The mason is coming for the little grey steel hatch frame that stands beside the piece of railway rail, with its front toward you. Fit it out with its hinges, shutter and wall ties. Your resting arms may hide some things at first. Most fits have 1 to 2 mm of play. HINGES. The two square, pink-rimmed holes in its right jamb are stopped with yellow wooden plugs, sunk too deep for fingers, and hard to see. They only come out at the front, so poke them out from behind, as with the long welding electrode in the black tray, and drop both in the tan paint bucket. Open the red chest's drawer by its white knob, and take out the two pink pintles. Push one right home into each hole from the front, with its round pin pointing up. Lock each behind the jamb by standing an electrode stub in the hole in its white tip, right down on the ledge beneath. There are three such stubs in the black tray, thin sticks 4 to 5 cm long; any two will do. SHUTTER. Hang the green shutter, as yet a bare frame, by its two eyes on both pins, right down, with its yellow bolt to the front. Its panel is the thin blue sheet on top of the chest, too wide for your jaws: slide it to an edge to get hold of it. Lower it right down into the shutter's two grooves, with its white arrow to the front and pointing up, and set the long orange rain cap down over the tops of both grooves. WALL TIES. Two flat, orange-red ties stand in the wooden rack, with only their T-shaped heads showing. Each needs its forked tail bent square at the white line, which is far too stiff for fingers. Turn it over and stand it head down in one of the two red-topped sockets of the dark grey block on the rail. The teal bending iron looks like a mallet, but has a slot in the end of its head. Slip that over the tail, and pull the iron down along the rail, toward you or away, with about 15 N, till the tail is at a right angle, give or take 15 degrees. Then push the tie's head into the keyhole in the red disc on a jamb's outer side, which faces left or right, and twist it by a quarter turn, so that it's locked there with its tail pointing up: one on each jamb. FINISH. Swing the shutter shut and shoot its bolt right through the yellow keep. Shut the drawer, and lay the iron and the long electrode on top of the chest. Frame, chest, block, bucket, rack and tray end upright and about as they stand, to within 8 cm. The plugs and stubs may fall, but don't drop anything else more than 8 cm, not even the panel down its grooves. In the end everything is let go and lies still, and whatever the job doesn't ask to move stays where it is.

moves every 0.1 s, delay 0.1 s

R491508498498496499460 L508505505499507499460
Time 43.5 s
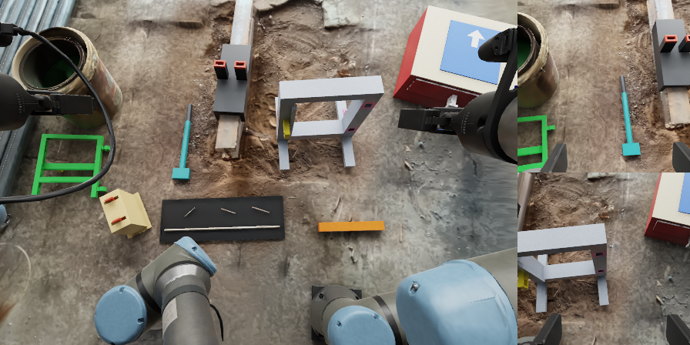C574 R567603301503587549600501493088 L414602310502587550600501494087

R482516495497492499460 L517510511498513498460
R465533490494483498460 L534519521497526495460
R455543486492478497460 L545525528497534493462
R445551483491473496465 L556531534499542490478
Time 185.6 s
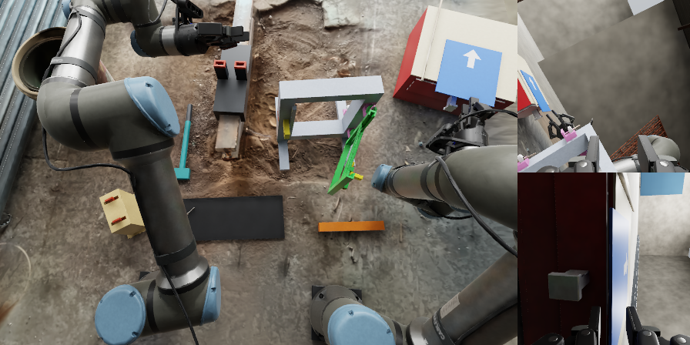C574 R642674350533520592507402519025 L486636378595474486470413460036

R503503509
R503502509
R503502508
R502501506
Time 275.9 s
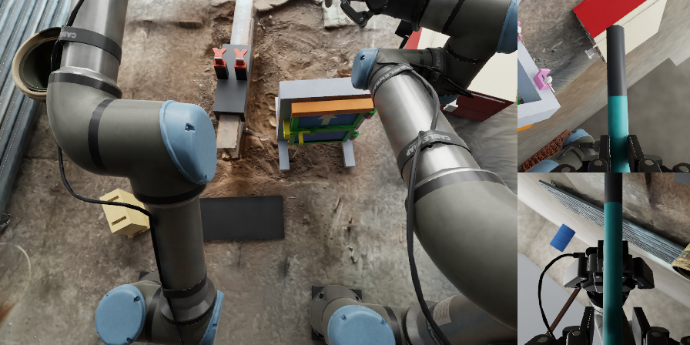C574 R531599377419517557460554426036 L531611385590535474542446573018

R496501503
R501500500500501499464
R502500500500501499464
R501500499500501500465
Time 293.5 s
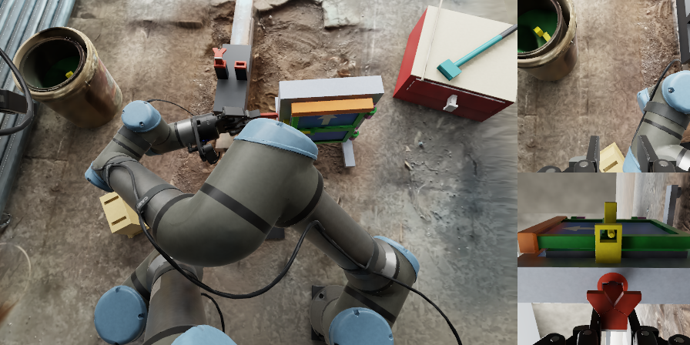C574 R495670340597500523500600499023 L393600307502594534600500494035

R502501500
hold
hold
R500501499496500499490
R500501500493499498490
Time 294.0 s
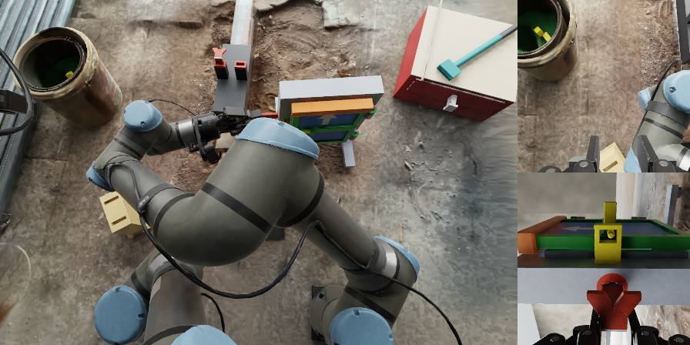C574 R495670340597500523500600499023 L393600307502594534600500494035

R500501500489499498490
R500500500489499499490
R499500499488500499490
R500500499489500499490
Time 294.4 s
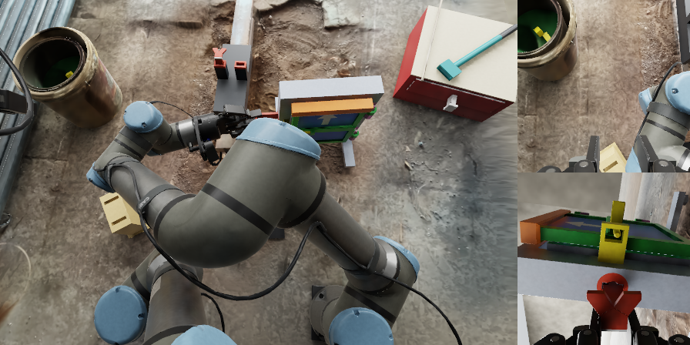C574 R496670340597502524502599486023 L393600307502594534600500494035

R500501499488500499490
R500501499488500500490
R500501499480500499490
R500501499474500499490
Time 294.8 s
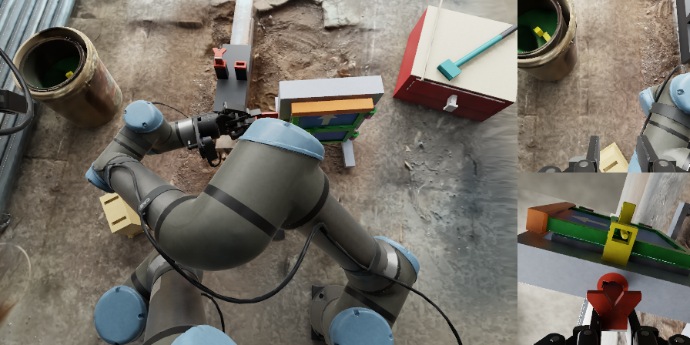C574 R495670340597504524503596471023 L393600307502594534600500494035

R500501499466500499490
R500501499464500499490
R500501498461500498490
R500501498461499498490
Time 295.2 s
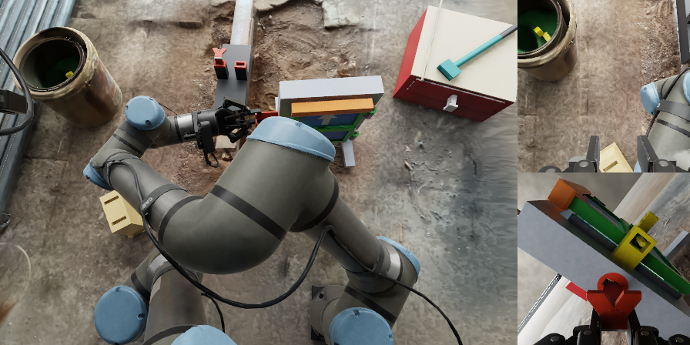C574 R495671340597512520504576435023 L393600307502594534600500494035

R500500499460500499490
R500500499460500499490
R500500499461500498490
R500501498462500498490
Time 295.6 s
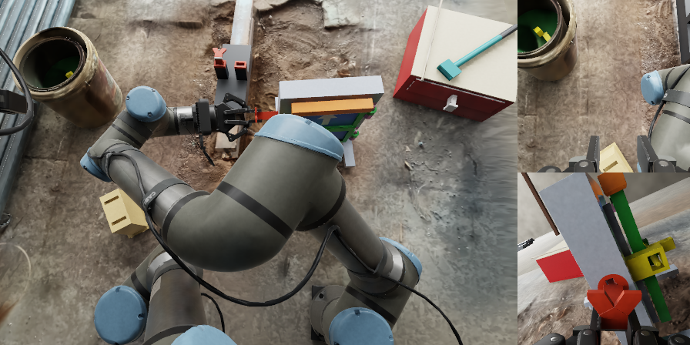C574 R495670339597518513506535406023 L393600307502594534600500494035

R500501498471500499490
R500501499478500499490
R500502499490500499490
R500502499495500499490
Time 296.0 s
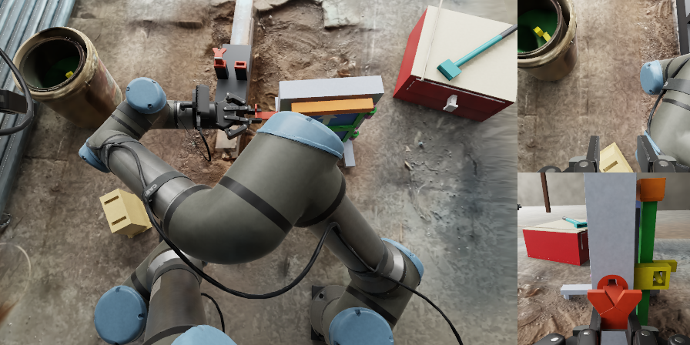C574 R495670339598520507507501400023 L393600307502594534600500494035

R500502499
hold
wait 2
R500501499500500500527
R500501499500500500527
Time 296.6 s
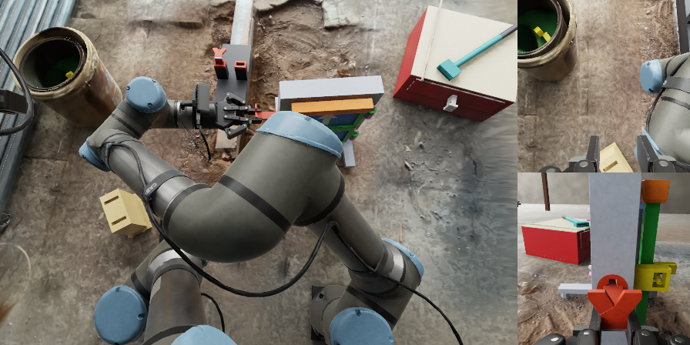C574 R495670339598520506507499400023 L393600307502594534600500494035

R489497499500500500527
R478493499500500500518
R467490501505507506492
R465490503511514511486
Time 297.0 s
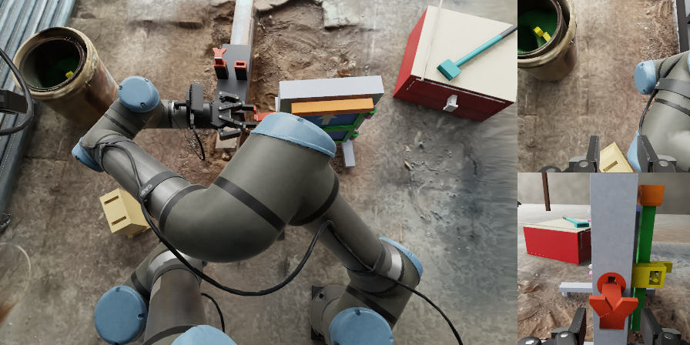C574 R491669339598520506506499400049 L393600307502594534600500494035

R472492510518524518487
R481495515521529521500
R487494524525532523500
R487492529527530523500
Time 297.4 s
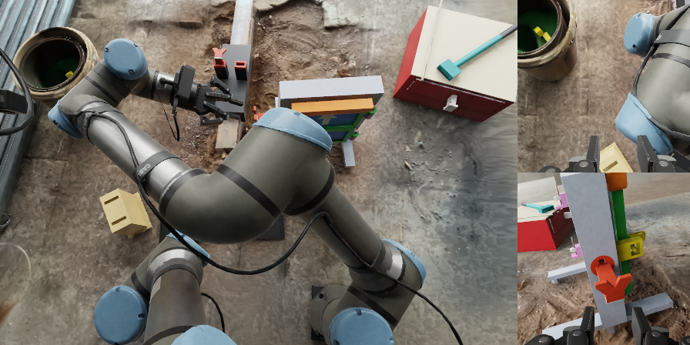C574 R481666342589543485475518405036 L393600307502594534600500494035

R486487535528529523500
R485484537528528524500
R482479540526530526500
R482478541524531526500
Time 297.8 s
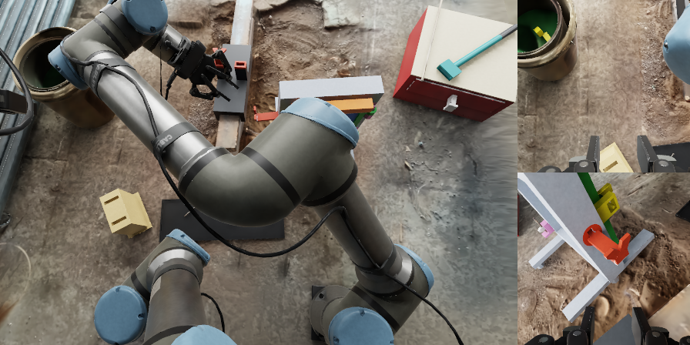C574 R475663354564573476436534431036 L393600307502594534600500494035

R481478542520533527500
R481478543517534526500
R483483545513536524500
R484488547510536521500
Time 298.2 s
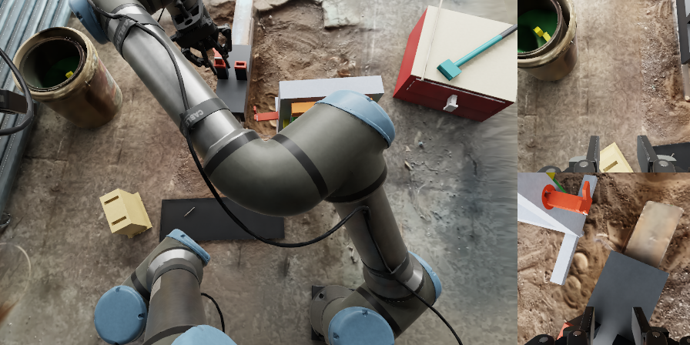C574 R468656370525594478406519473036 L393600307502594534600500494035

R489497539506529515500
R492501530503520511500
R498502515501510505500
R500500507501504502500
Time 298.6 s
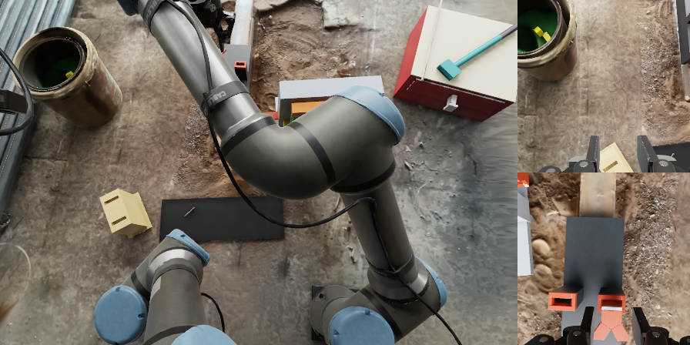C574 R464654383500598480400501506036 L393600307502594534600500494035

hold
R500498500
R500498500
R500498500
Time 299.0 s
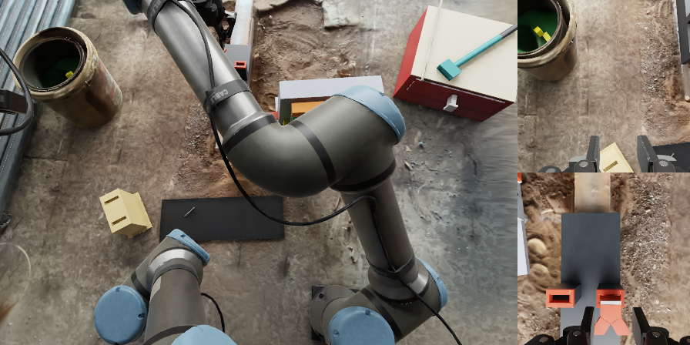C574 R464655383499598481400501508036 L393600307502594534600500494035

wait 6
R501509499
R501517498
R501524496501500500500
R501524496
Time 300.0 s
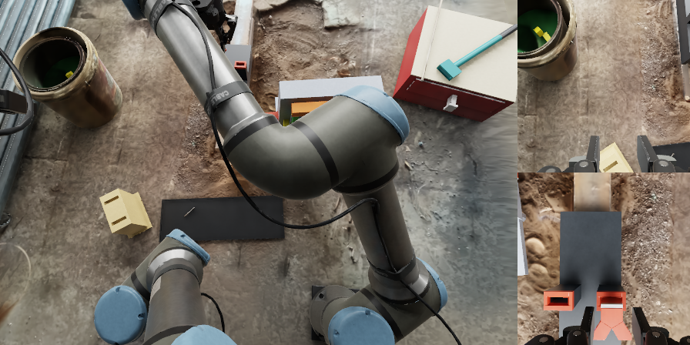C574 R464658383499598481400501508036 L393600307502594534600500494035

R500520496
R500517497
R499511498
R500508499
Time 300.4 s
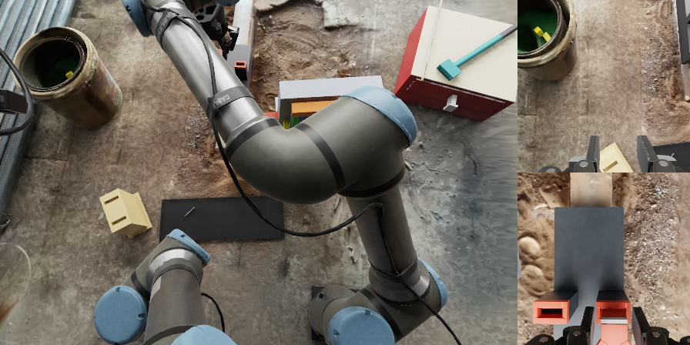C574 R465665382499598482400500508036 L393600307502594534600500494035

R499503500
hold
R500500500500500500464
R500499500500500500464
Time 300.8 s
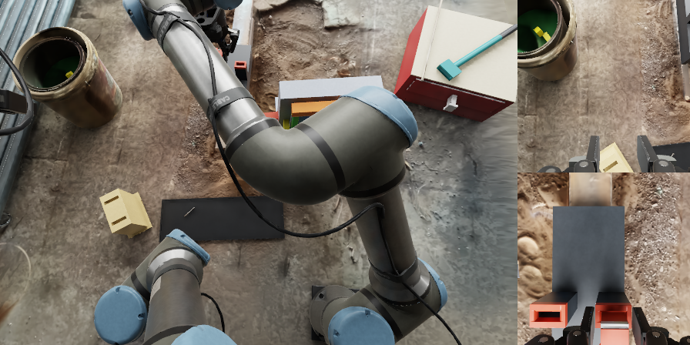C574 R464666382499598482400500508035 L393600307502594534600500494035

R500499500500500500466
R500500500500500500477
R500500500500500500477
R500500500500500500477
R500490500
R500480500
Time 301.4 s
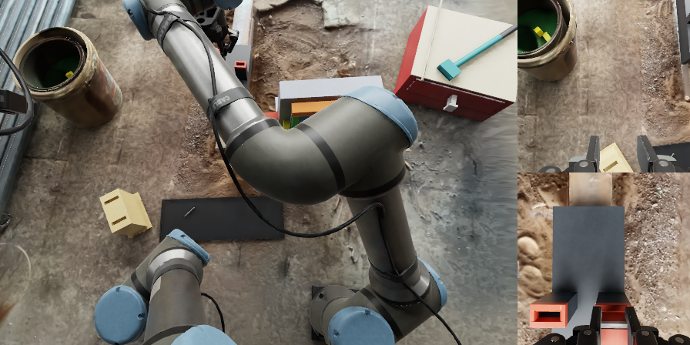C574 R464666382499598482400500508023 L393600307502594534600500494035

R500470500
R500469500
R500468500
R500470500
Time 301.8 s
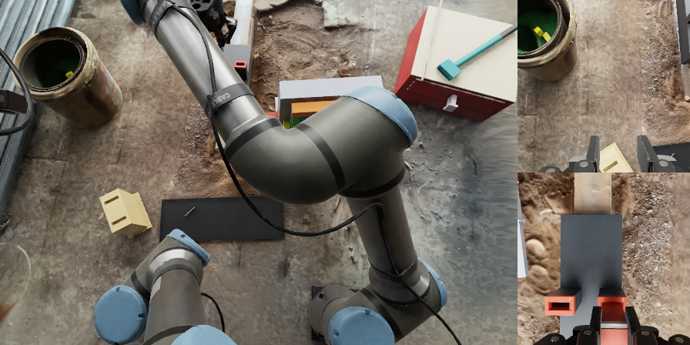C574 R464655381499598482400500508023 L393600307502594534600500494035

R501473495499503501490
R503476490497505502490
R514480486492517504490
R525480487488526505490
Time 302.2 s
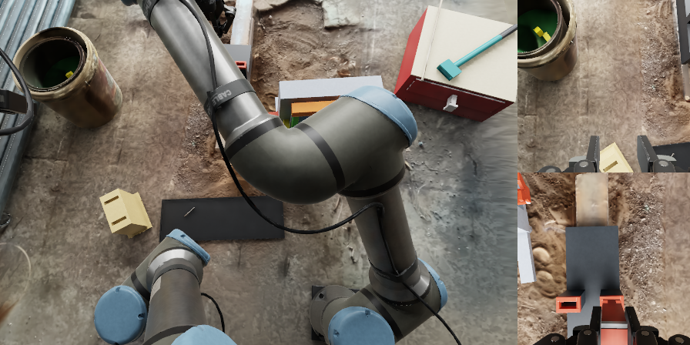C574 R465646379496598480401499513023 L393600307502594534600500494035

R541482487483536504490
R549483487481539502490
R557485488479541500490
R559487489478541498490
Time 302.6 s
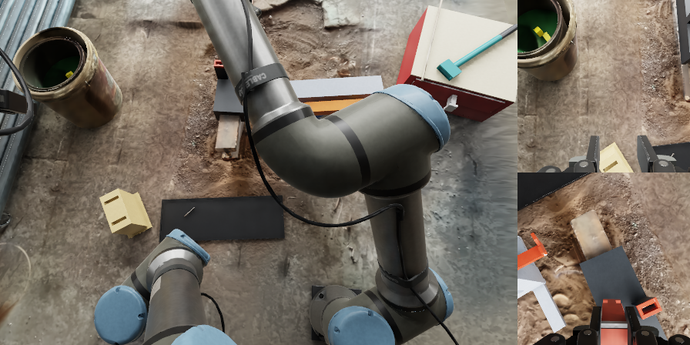C574 R480639374481592465416503554023 L393600307502594534600500494035

R562490489477541496490
R563490490477541495490
R564493490477540494490
R564492491477540494490
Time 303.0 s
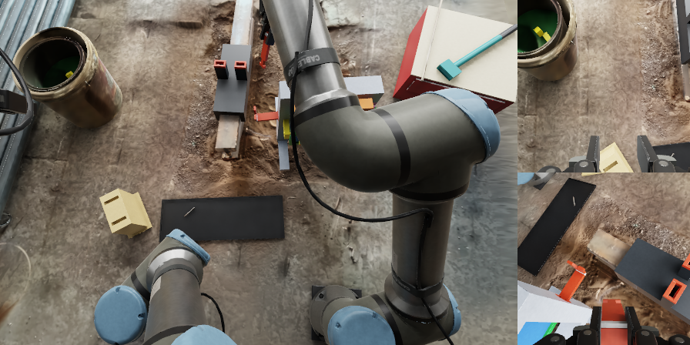C574 R502635371464581455454527585023 L393600307502594534600500494035

R564492491476540495490
R564491492476540497490
R565491492475540500490
R565491492475539503490
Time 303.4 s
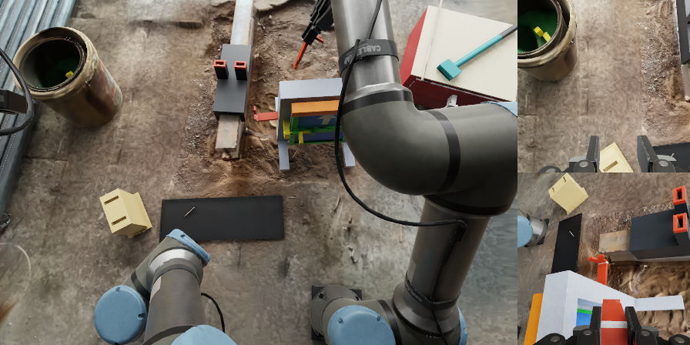C574 R526632368445570455500554584023 L393600307502594534600500494035

R566491491475539508490
R567491491476538511490
R571493489477538514490
R573494489477537516490
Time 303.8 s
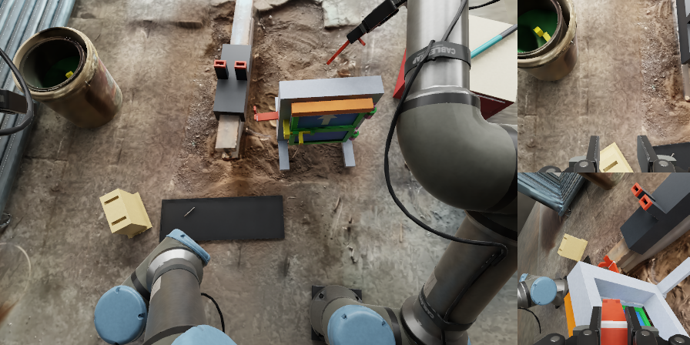C574 R550629365420551469529579555023 L393600307502594534600500494035

R574500487477536518490
R574504487478536519490
R567520483481530517490
R560532479483525514490
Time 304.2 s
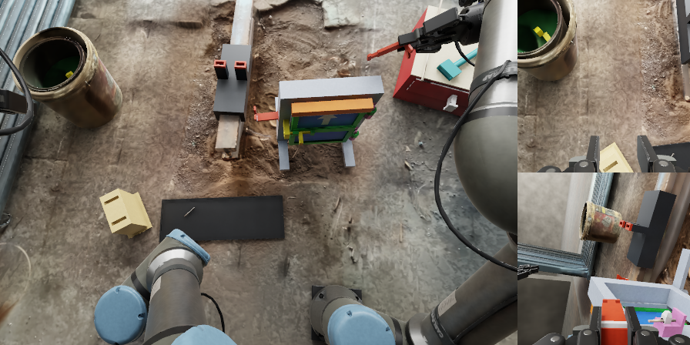C574 R577630360403526499526595516023 L393600307502594534600500494035

R542549469485515510490
R529559462486510509490
R507565459492503507490
R495565460496500506490
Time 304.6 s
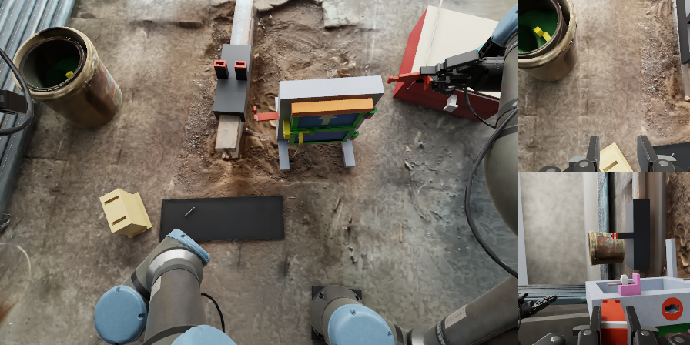C574 R591646349402515514514599494023 L393600307502594534600500494035

R485556475504499503490
R485547488508499502490
R489531507508500502490
R492522515503500502490
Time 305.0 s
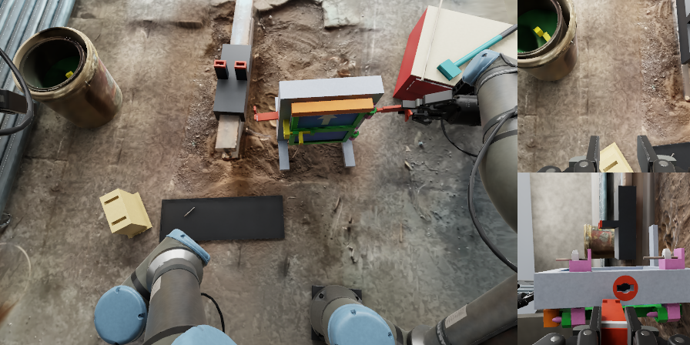C574 R587665341402510514510600499023 L393600307502594534600500494035

R497510514
R499505506
R501502501
hold
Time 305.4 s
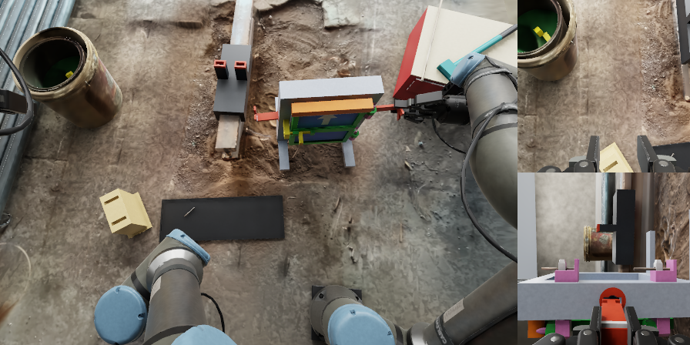C574 R586669344401508514508600500023 L393600307502594534600500494035

R500502500
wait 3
R499502500499499502490
R497504499498499504490
R494503500499499504490
R491502500499499503490
R491501501500500503490
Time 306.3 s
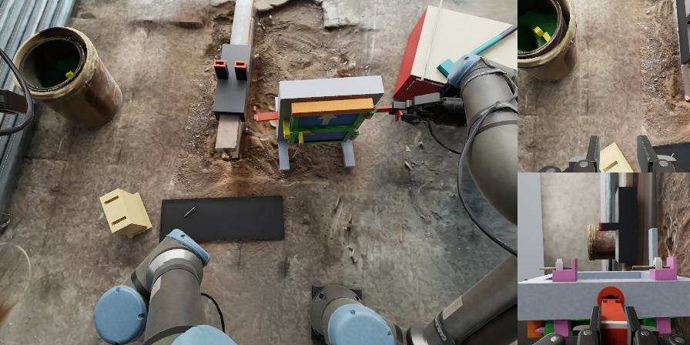C574 R585670344401505514504600498023 L393600307502594534600500494035

R491502500500500503490
R491502500501500503490
R491502500500499503490
R492502500
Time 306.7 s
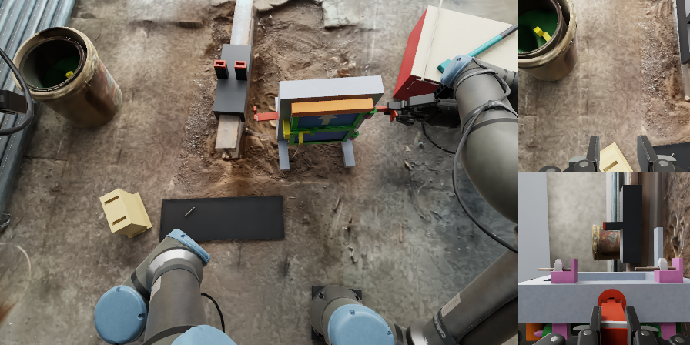C574 R582671344401501513501600498023 L393600307502594534600500494035

R494501500500500502490
R495500500
R495500500
R496500500
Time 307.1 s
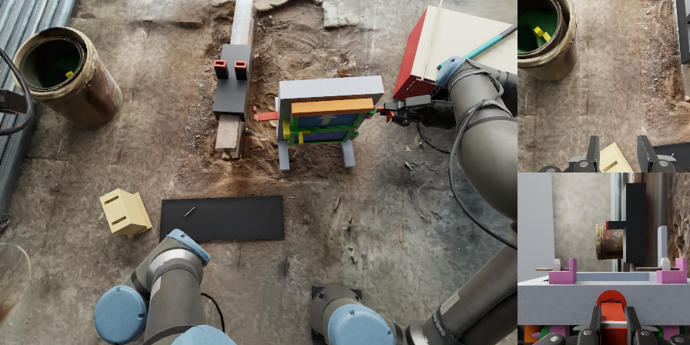C574 R580671344401499513498600498023 L393600307502594534600500494035

R498500500
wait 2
R499499500499500500490
R499499500497500500490
R499499500493500500490
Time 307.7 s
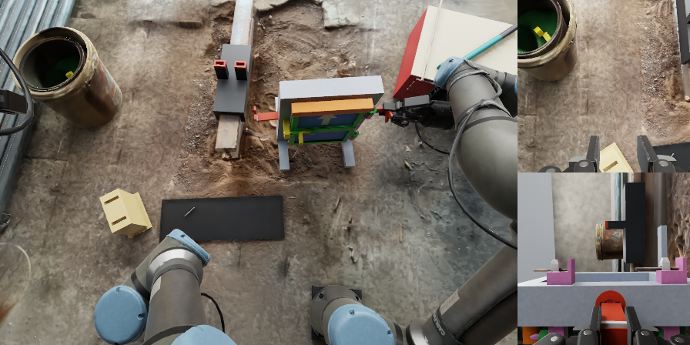C574 R579671344401499514498600497023 L393600307502594534600500494035

R499499500490499499490
R499498500488499499490
R499498500488500499490
R499498499488500500490
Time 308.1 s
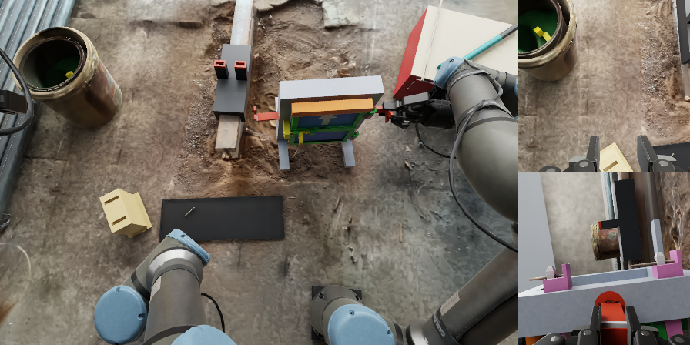C574 R579672344401501513499599484023 L393600307502594534600500494035

R500499499488500500490
R500499499483499499490
R500499499479499499490
R499499499470499498490
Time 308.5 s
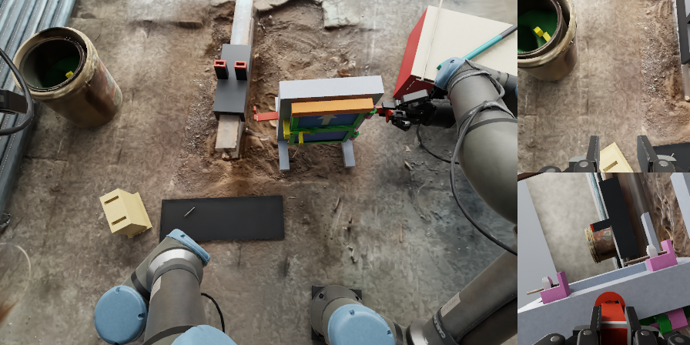C574 R579672344401504513500594466023 L393600307502594534600500494035

R499499499464500498490
R499499498459500498490
R499498498459500499490
R499499499459499499490
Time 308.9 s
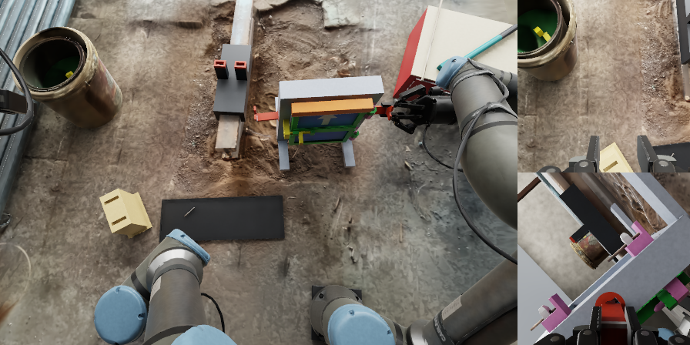C574 R579672343401511509501569428023 L393600307502594534600500494035

R500498499459499498490
R500498499460499498490
R500499499460499498490
R499499499469499498490
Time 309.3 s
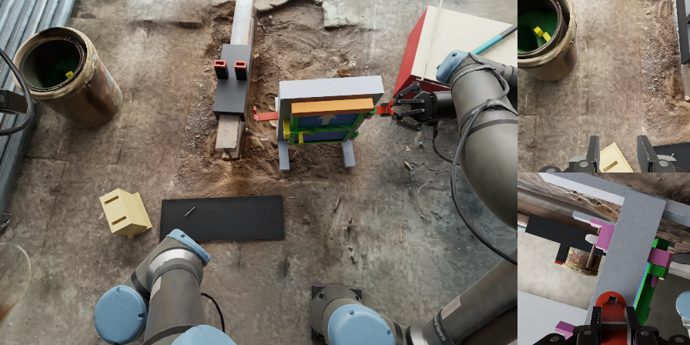C574 R579672343401516501503524403023 L393600307502594534600500494035

R499500500477499499490
R499500500490500499490
R500499500496500500490
hold
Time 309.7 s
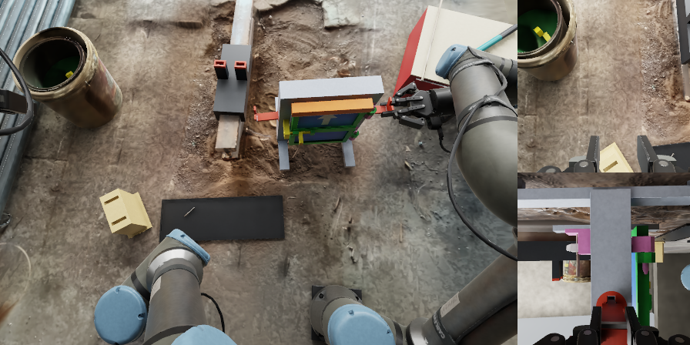C574 R579672343402517496504498400023 L393600307502594534600500494035

hold
hold
hold
R500499500500500500533
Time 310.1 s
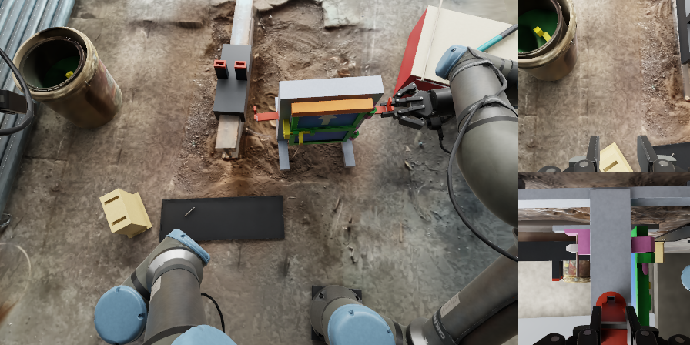C574 R579672343402517496504498400023 L393600307502594534600500494035

R500499500500500500533
R509495500500500500533
R518491501500500500524
R525481499502498494512
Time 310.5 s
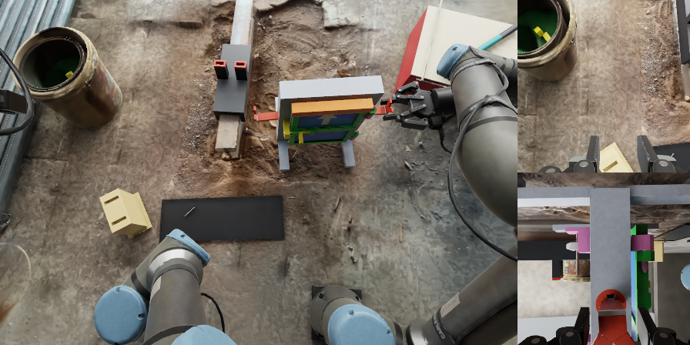C574 R581671343402517496504498400050 L393600307502594534600500494035

R524476496504495489500
R522459488501495481500
R520447483497498477500
R518441479495502473500
